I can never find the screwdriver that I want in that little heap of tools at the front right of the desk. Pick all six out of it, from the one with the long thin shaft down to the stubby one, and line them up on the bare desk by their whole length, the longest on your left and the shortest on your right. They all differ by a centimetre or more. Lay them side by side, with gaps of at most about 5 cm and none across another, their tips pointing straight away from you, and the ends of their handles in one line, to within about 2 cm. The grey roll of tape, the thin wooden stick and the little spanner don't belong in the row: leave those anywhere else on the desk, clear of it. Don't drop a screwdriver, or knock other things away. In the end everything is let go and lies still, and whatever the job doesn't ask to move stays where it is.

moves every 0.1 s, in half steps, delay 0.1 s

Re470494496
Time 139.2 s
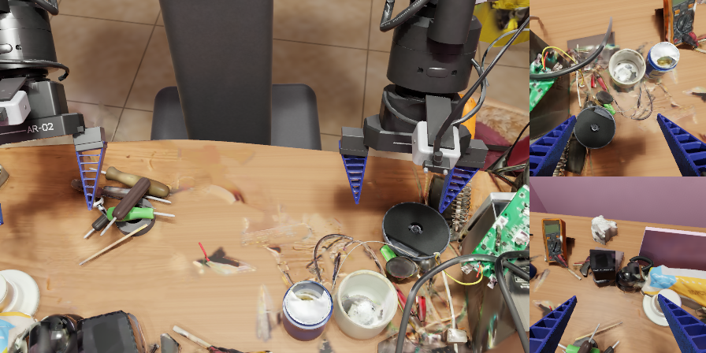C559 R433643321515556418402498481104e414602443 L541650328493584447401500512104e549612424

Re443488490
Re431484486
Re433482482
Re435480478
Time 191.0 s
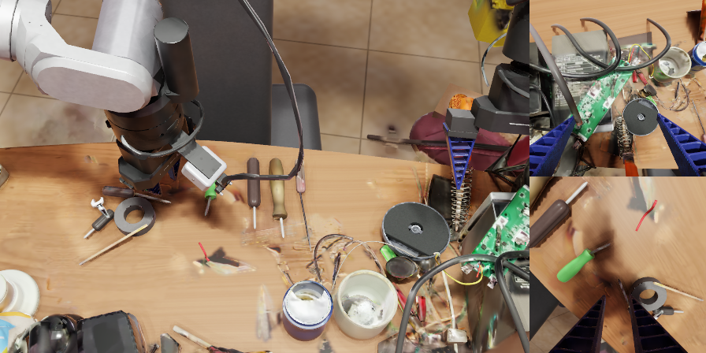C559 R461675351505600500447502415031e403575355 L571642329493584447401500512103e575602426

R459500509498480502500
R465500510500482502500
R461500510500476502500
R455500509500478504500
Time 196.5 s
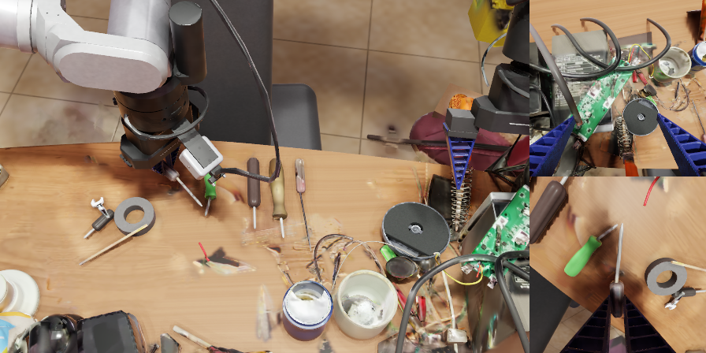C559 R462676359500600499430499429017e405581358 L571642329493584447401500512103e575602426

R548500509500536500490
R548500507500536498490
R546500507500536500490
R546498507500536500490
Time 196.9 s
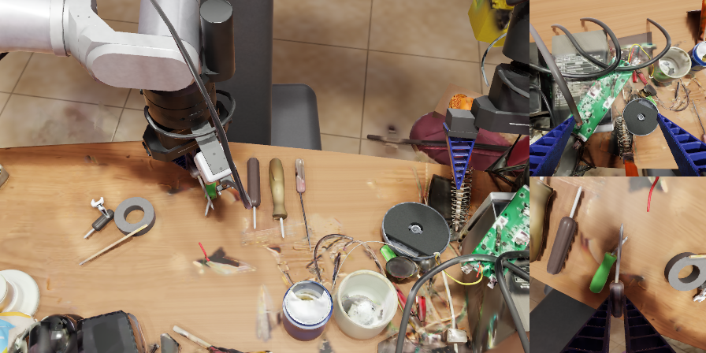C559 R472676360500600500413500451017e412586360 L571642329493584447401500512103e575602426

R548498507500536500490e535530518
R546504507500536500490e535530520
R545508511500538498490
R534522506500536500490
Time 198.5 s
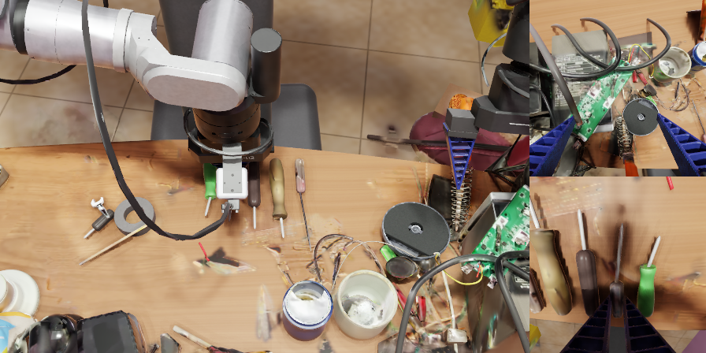C559 R486686363500600500400500495016e425596367 L571642329493584447401500512103e575602426

R500504502500500500510
R502502502500500500508
hold
hold
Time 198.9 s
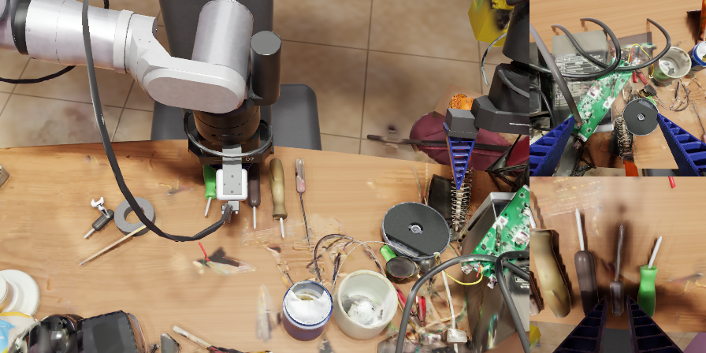C559 R486687363500600500400500495026e425596367 L571642329493584447401500512103e575602426

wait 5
R500480500
R500462500
R489442491500508500500
R477432486500516500500
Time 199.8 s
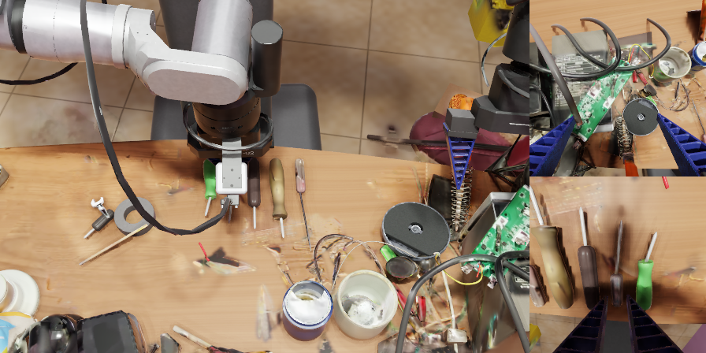C559 R485682363499600500400499496026e423595366 L571642329493584447401500512103e575602426

R457454477498520498506
R446478472500524498506
R440492474500524500500
R442494474500524500500
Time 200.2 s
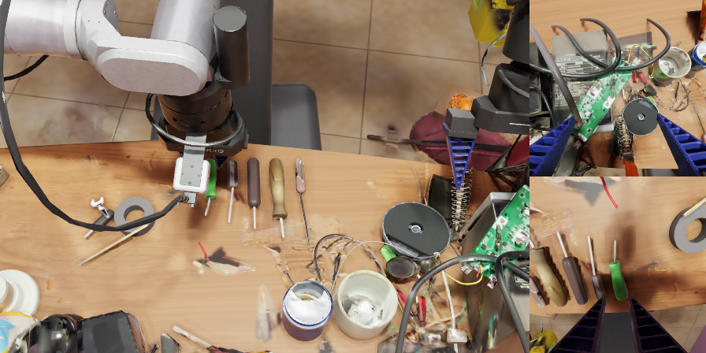C559 R474675358499600500401499514031e412592366 L571642329493584447401500512103e575602426

R438498474500526500500
R440498474500524500500
R440498474500524500500
R436500472500526500500
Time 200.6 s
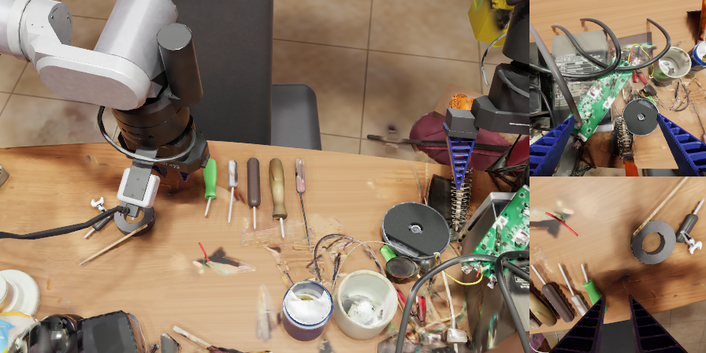C559 R463675353499600500404499529031e402590368 L571642329493584447401500512103e575602426

R438500472500524500500
R440498474500524498500
R440498474500526498500
R441500476500524500500
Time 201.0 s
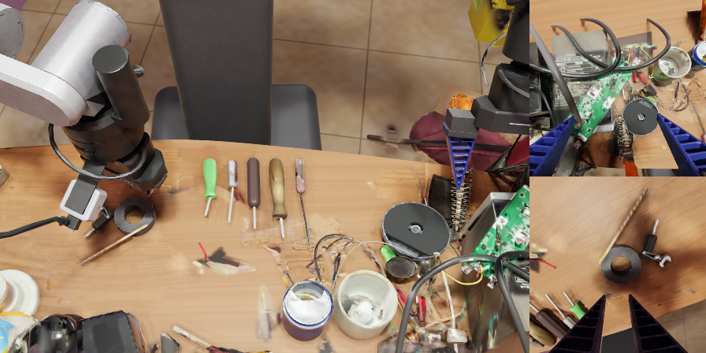C559 R449675347500600500412500548031e393586372 L571642329493584447401500512103e575602426

R463500484500514500500
R471500486500512500500
R473500486500512500500
R469500486500512502500
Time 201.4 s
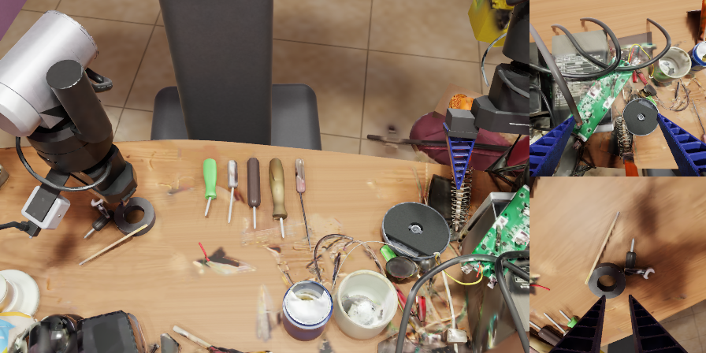C559 R442675344499600500417500555031e388584374 L571642329493584447401500512103e575602426

R477498490502510500500
R483498491502508500500
R485500491
R488498493500504500500e493502510
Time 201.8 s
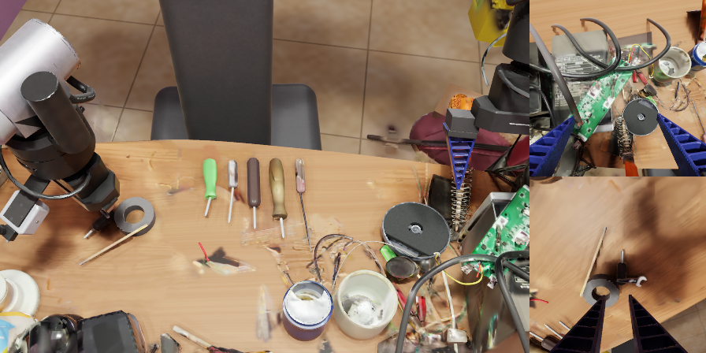C559 R438675342499600501420499560031e386583375 L571642329493584447401500512103e575602426

R486498495500506500500e493502512
R488500493498506500500
R486500493
R490498495500504500500
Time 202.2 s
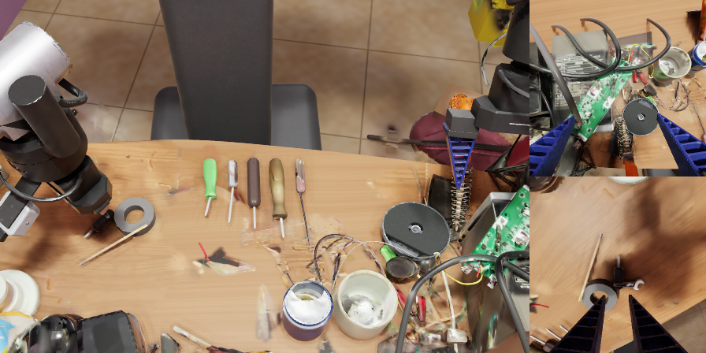C559 R436675341499600500422499563031e386583376 L571642329493584447401500512103e575602426

R496498498
hold
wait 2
R496522498500498498500
R494546498
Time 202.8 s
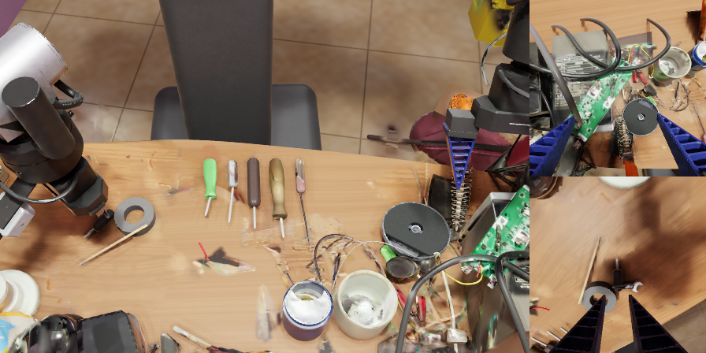C559 R435676341499600500423499563031e385584376 L571642329493584447401500512103e575602426

R494550502
R496540504
R498530500
R498526502
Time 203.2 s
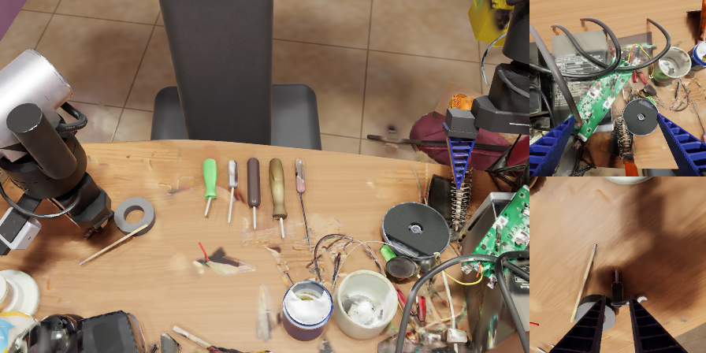C559 R434684341500600500422500563031e388586377 L571642329493584447401500512103e575602426

R500518500
R498514502
R500508500500498500468
R500504502500498500468
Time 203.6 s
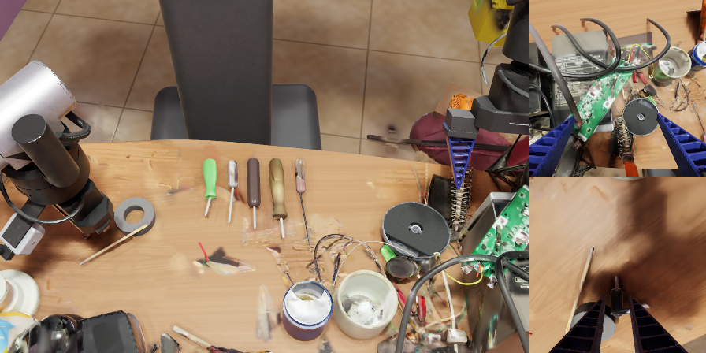C559 R434687341500600501422499563018e389588377 L571642329493584447401500512103e575602426

R502502500500498500481
R502502500500500500486
R502502502500500500486
R500502502500500500486
R495498492
R487496483
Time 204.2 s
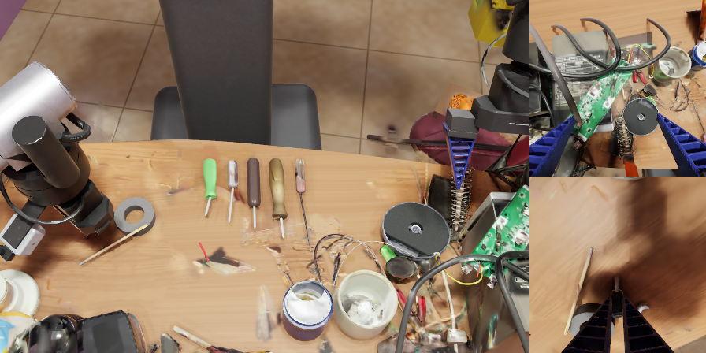C559 R434687341500600501422499563015e389588377 L571642329493584447401500512103e575602426

R476494472
R472492466
R480476471
R487462481
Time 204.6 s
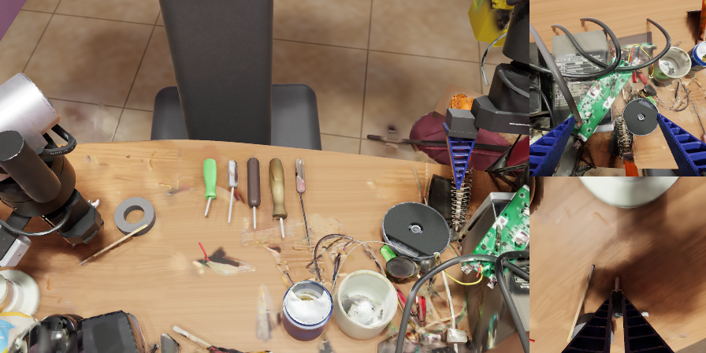C559 R430686336500600501422499563015e388586376 L571642329493584447401500512103e575602426

R495452490
R500450494
R502470496
R502490496
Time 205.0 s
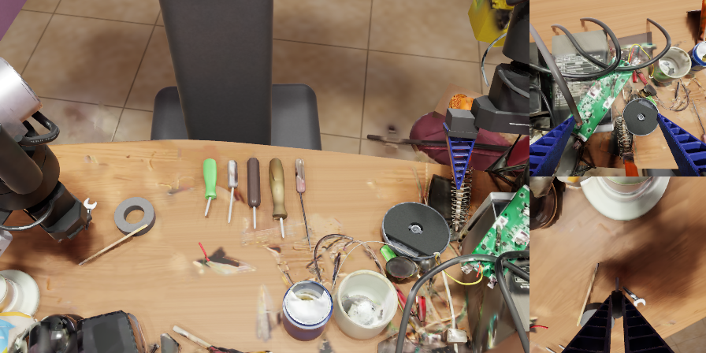C559 R428678334500600501422499563015e386582375 L571642329493584447401500512103e575602426

hold
hold
R521498515500488500490
R542496531500478500490
R560496540500470500490
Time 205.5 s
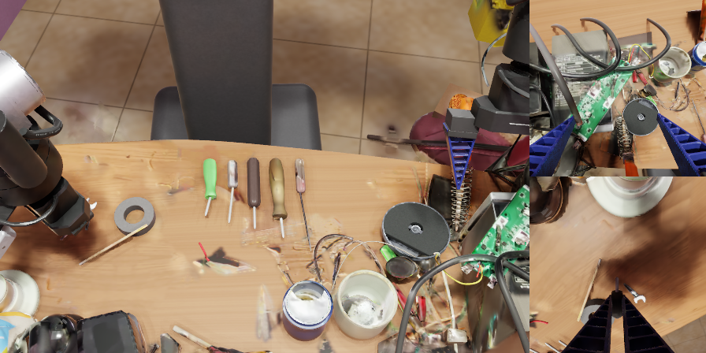C559 R431677336499600501419499559014e386582375 L571642329493584447401500512103e575602426

R561496542500470500490
R550496533500476500490
R548496533500476500490
R554496536498472500490
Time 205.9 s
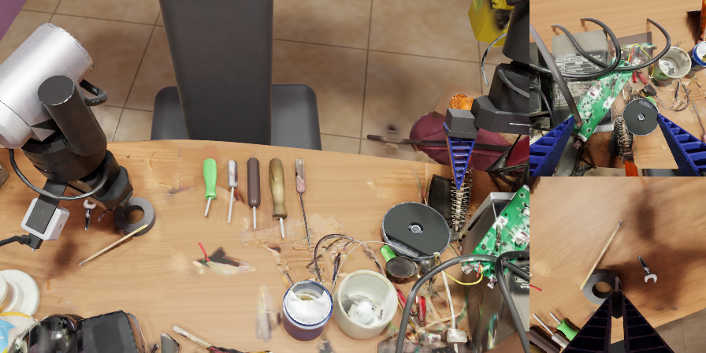C559 R442676344499600501410499543014e389585373 L571642329493584447401500512103e575602426

R550496533500476498490
R548496533500476500490
R552496535498472500490
R550498535500474498490
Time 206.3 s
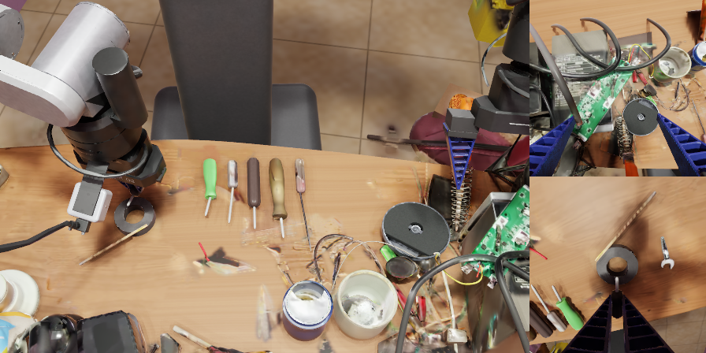C559 R452676351499600500403499526014e394588372 L571642329493584447401500512103e575602426

R546498533500476500490
R554498536500472502490
R550498533500476500490
R533514522498480500490
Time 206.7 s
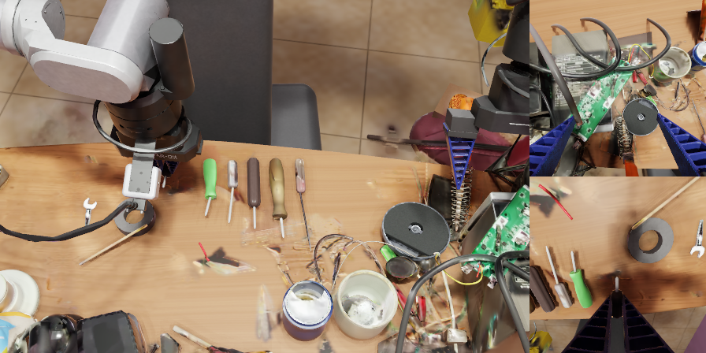C559 R464676359499600500400499506014e402591370 L571642329493584447401500512103e575602426

R523528518498480500490
R521530517500482500490
R511518509500492500490
R504516500
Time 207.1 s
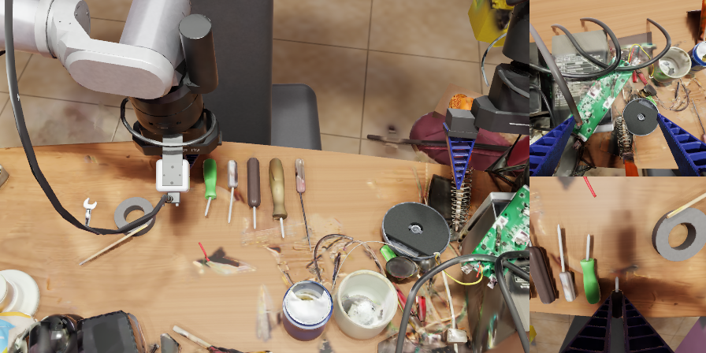C559 R467680362500600500400499495014e406593370 L571642329493584447401500512103e575602426

R500520498
R500522502
R500518502
R500512500
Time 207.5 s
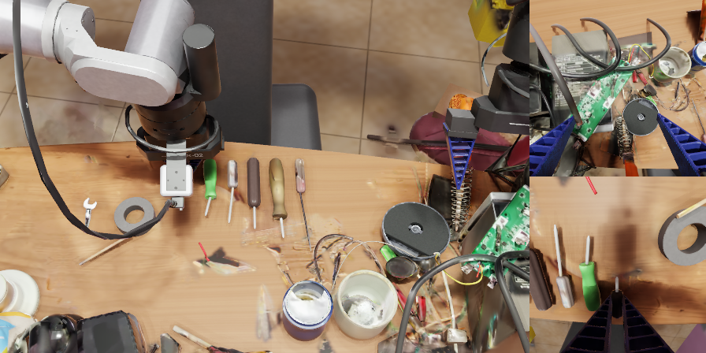C559 R468684362500600500400500495014e407594370 L571642329493584447401500512103e575602426

R500510500
R500512500
R500514500
R500512500
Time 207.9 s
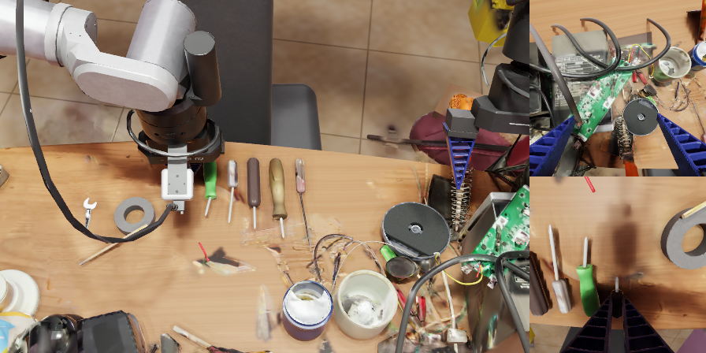C559 R468686362500600500400500495014e408595371 L571642329493584447401500512103e575602426

R500506500500498500514
R500502500500498500510
R500500500500500500508e501506508
Re501506508
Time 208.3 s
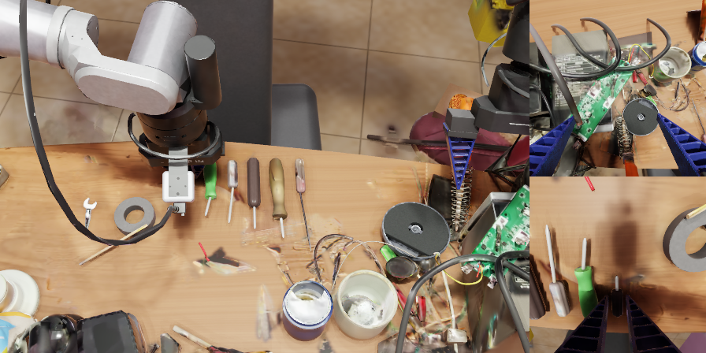C559 R468687362500600500400500495024e408595371 L571642329493584447401500512103e575602426

hold
hold
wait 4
R500482500
R500464500
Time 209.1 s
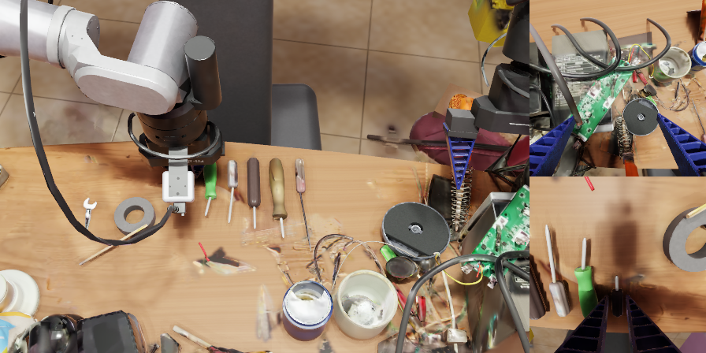C559 R468686362499600500400499495024e408595371 L571642329493584447401500512103e575602426

R504442498
R506428496
R523414485500500500540
R536408476500500500540
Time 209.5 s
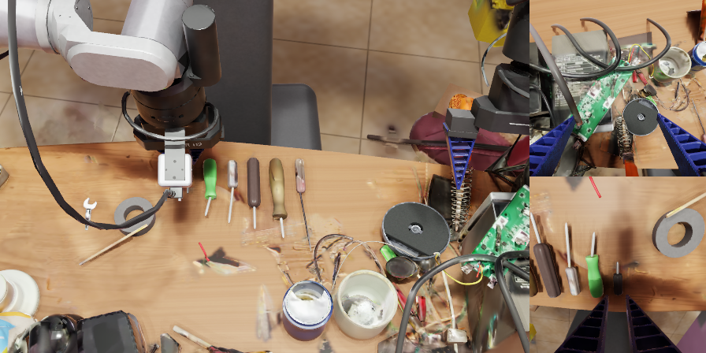C559 R468674362499600500400499495030e408593368 L571642329493584447401500512103e575602426

R554416465498500498540
R561426462498502500540
R554440465500502500534e552456445
R546452469500502500519e541448449
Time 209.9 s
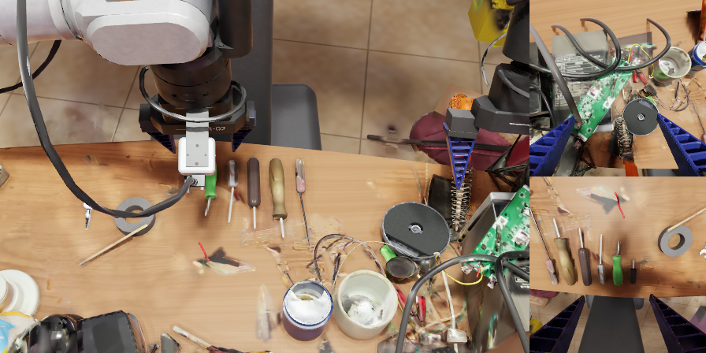C559 R479658356499600501400499496090e416588361 L571642329493584447401500512103e575602426

R519476479498500502506
R506494494
hold
hold
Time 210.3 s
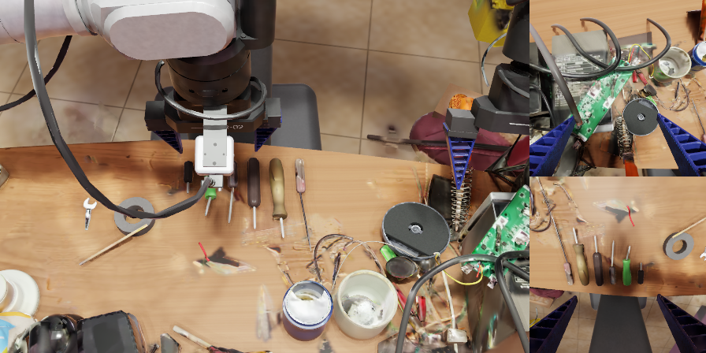C559 R483654352499600500400499496102e420583355 L571642329493584447401500512103e575602426

hold
hold
hold
hold
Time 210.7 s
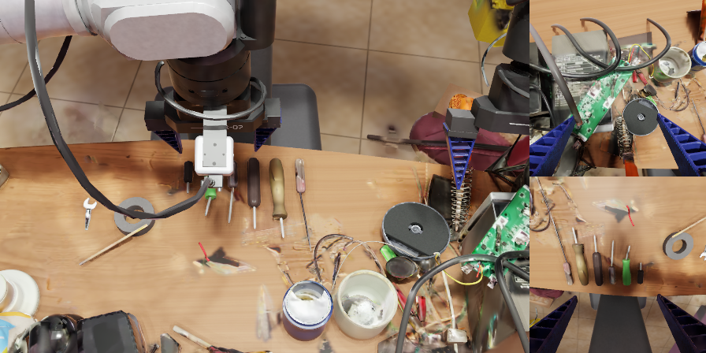C559 R483654352499600500400499496102e420583355 L571642329493584447401500512103e575602426

hold
hold
hold
hold
